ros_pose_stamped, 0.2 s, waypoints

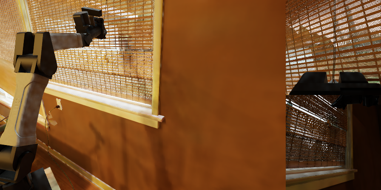R 526 351 470, 83 43 36, 52 -83 -20, 2. Camera 44 -451 398, 66 67 -32, 71 -70 0
pose: {position: {x: 0.5255, y: 0.3515, z: 0.4697}, orientation: {x: -0.559, y: -0.074, z: -0.778, w: 0.278}}
gripper: {position: 0.0020}

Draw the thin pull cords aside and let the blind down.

pose: {position: {x: 0.5157, y: 0.3466, z: 0.4960}, orientation: {x: -0.535, y: -0.076, z: -0.790, w: 0.288}}
gripper: {position: 0.0000}
